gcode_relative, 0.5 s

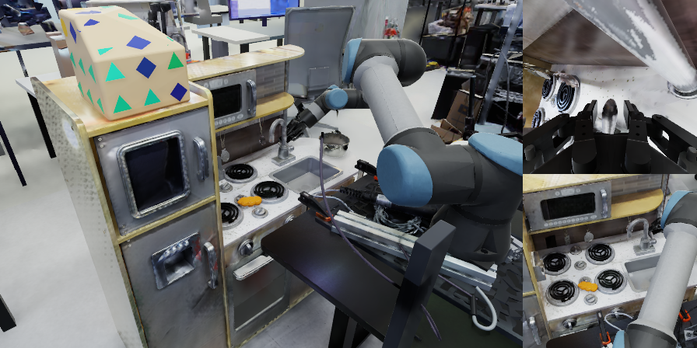R 803 -216 60, 27 74 -62, 27 -67 -69, 35. Camera -151 709 703, 65 -55 -52, -64 -77 0

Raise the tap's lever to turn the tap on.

G91 G1 X-0.1 Y-0.1 Z0.5 A0.0 B0.0 C0.0 S35.5
